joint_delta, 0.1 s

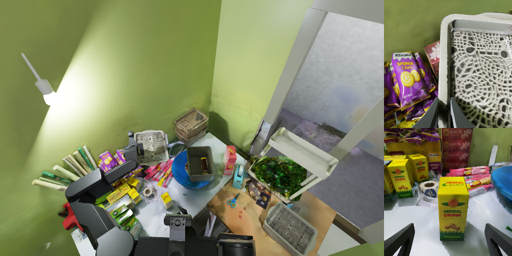R joints -16 19 88 -96 -31 -45 -10, 300 68 103, 79 60 -13, 61 -80 -1, 78. L joints 71 -46 -68 106 49 69 -78, 542 291 402, 68 18 -71, 26 -96 0, 12. Camera -108 -43 1290, 68 1 -73, 3 -100 1

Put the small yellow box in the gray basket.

R498459472608471546415502 L500500500500500500500488
